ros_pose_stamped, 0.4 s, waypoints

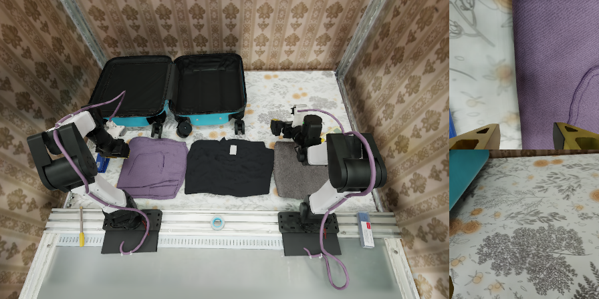R 383 -259 91, 89 24 -39, 21 -97 -13, 93. L 238 395 49, 3 -6 -100, -4 -100 6, 34. Camera -189 -40 855, 50 3 -87, 2 -100 -2
right_pose: {position: {x: 0.3828, y: -0.2588, z: 0.0912}, orientation: {x: -0.833, y: -0.053, z: -0.539, w: 0.111}}
right_gripper: {position: 0.0930}
left_pose: {position: {x: 0.2379, y: 0.3954, z: 0.0494}, orientation: {x: 0.999, y: -0.020, z: 0.017, w: 0.032}}
left_gripper: {position: 0.0340}

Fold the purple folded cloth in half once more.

left_pose: {position: {x: 0.2255, y: 0.3934, z: 0.0389}, orientation: {x: 0.999, y: -0.020, z: -0.004, w: 0.028}}
left_gripper: {position: 0.0331}
